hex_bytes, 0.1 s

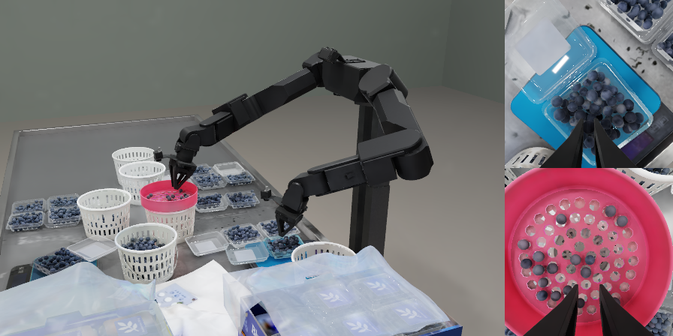R -256 685 1708, -31 94 -14, -43 -1 90, 21. L 91 748 1483, -28 95 14, 46 1 89, 10. Camera 858, 0 34 94, 100 0 0

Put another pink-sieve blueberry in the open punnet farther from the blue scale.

81280E84F8048017FAC678077FF842800800800E6A
